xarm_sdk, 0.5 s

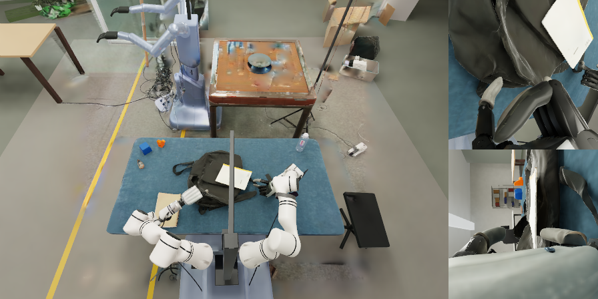R 445 -193 96, 43 89 -13, -5 -12 -99, 45, tips 5 94 128, -4 134 139, -16 83 83, -30 82 72, -46 85 63. L 367 136 122, 22 -57 -79, 29 -74 61, 62, tips 23 81 134, 36 135 144, 36 81 84, 45 81 67, 59 83 57. Camera -191 20 1399, 57 -2 -82, -2 -100 0
right.set_servo_cartesian([444.7, -193.1, 95.7, -97.4, -0.2, -25.9])
right.set_gripper_position(378)
right.move_thumb(4.6, 94.1, 127.6)
right.move_index(-4.1, 134.1, 139.2)
right.move_middle(-16.4, 83.3, 83.1)
right.move_ring(-29.8, 82.5, 71.7)
right.move_little(-46.1, 85.4, 63.3)
left.set_servo_cartesian([366.9, 135.8, 121.8, 142.3, 0.0, 21.4])
left.set_gripper_position(537)
left.move_thumb(22.7, 80.9, 134.4)
left.move_index(35.6, 135.0, 143.9)
left.move_middle(35.5, 80.9, 84.3)
left.move_ring(44.9, 80.6, 67.5)
left.move_little(59.1, 82.5, 56.6)

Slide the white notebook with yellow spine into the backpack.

right.set_servo_cartesian([460.2, -190.5, 90.1, -101.9, -1.8, -29.8])
right.set_gripper_position(352)
left.set_servo_cartesian([367.1, 135.9, 121.9, 142.3, 0.0, 21.4])
left.set_gripper_position(504)
left.move_thumb(22.7, 80.8, 134.4)
